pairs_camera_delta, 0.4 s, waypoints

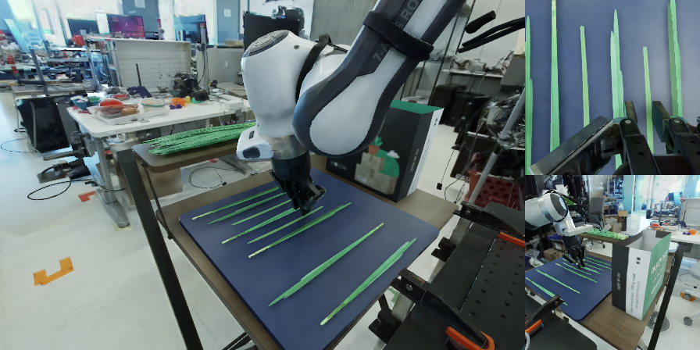R 86 68 577, 25 72 65, 62 40 -68, 23. Camera 361, 4 -89 -46

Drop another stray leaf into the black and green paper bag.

position x=+9 y=+13 z=+1 rotation rx=-1.0 ry=-0.9 rz=-1.0 grip=-1
